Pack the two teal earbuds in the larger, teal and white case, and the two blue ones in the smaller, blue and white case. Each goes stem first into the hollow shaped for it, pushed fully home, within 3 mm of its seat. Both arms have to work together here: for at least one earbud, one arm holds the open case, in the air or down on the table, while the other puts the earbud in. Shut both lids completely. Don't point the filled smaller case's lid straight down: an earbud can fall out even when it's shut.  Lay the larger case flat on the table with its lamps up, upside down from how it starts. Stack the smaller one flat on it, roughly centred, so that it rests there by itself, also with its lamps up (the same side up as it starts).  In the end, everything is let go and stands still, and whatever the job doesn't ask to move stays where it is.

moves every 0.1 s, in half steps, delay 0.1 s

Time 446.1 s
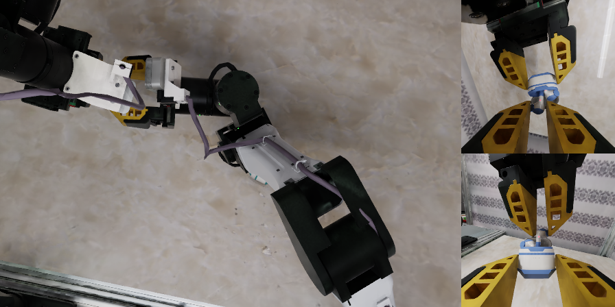C576 R456653311401485501503484599044 L453646312520596521472526407016

R501490498 L511510500
R501490498 L511510500
R501492498 L509510499
R501494498 L507508499
R501494498 L503508497
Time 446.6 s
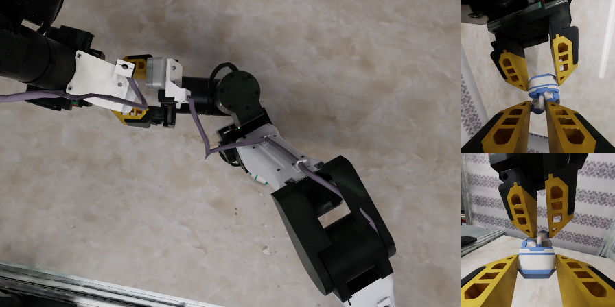C576 R456653311401484501504483599044 L453646312520596522472527408016

R501494498 L503508497
R499494497 L503508497
R499494497 L503508497
R499494497 L503506497
R499494497 L503506497
R499494497 L503506497
R499494497 L503506497
R499494497 L501506496
R499494497 L501504496
R499492497 L501504496
R499492497 L501504498
R499492497
R499492497
R499492497
R499490497
R499492497 L504504500
R499492497 L507506503
R498492499 L508506501
R498490499 L508504501
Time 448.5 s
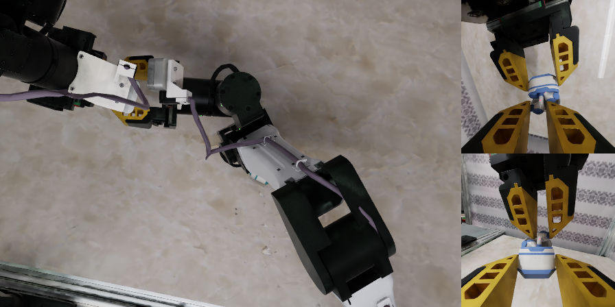C576 R456653311401484501504483599044 L454647312520596521472526407016

R498490499 L506504500
R498490499 L506504500
R498490499 L506504500
R498490499 L506504500
R498490499 L506504500
R498490499 L506502500
R498490499 L506502500
R498490499 L506504500
R498490499 L506504500
R498492499 L506504500
R498492499 L506504500
R498492499 L511506504
R498492499 L515508506
R498492499 L513508505
R498492499 L513506505
R498492499 L513506505
R498492499 L513506505
R498492499 L514506503
R500492500 L514506503
R498492499 L514506503
R498492499 L514506503
R500492500 L514506503
R500492500 L516506504
R500492500 L516506504
R500492500 L514506503
R500492500 L514506503
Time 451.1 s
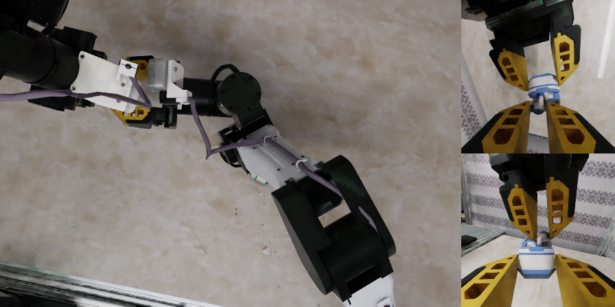C576 R456653311401484501504483599044 L453647313519596521473526407016

R500492500 L510498502
R500494500 L506492500
R500494500 L503484499
R498494499 L498478499
L494474498
R499504497 L491472494
R500508496 L488470493499506497500
R499512497495500496490 L484466491
